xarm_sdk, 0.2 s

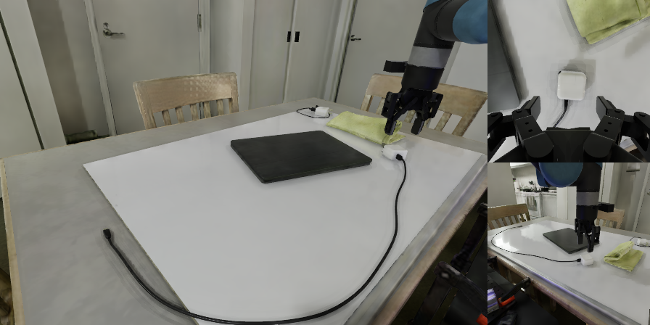R 415 -222 89, 0 0 -100, -49 -87 0, 69. Camera 193 511 307, 66 -59 -46, -64 -76 5
arm.set_servo_cartesian([415.4, -221.8, 88.7, 180.0, -0.3, -29.4])
arm.set_gripper_position(686)

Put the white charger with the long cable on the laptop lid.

arm.set_servo_cartesian([422.0, -230.5, 57.1, 180.0, -0.4, -32.6])
arm.set_gripper_position(635)
